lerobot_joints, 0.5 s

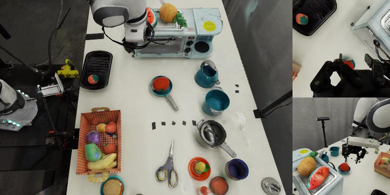R joints 10 12 8 -119 9 136 61, 562 215 228, 4 17 -98, 75 65 14, 66. Camera 567 -390 919, 2 45 -89, 100 -5 0
{"j1.pos": 10.4, "j2.pos": 11.8, "j3.pos": 8.1, "j4.pos": -118.9, "j5.pos": 9.4, "j6.pos": 136.0, "j7.pos": 61.1, "grip.pos": 75}

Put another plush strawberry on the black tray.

{"j1.pos": -1.3, "j2.pos": -0.9, "j3.pos": 2.1, "j4.pos": -141.0, "j5.pos": 27.8, "j6.pos": 141.7, "j7.pos": 7.5, "grip.pos": 75}
